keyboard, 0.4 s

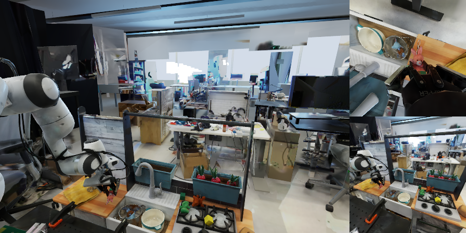R -357 666 800, 16 98 9, -99 16 0, 40. Camera 840, 0 26 97, 100 0 0

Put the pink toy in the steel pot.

> d86 f32 s5 k1 e27 j5 x39
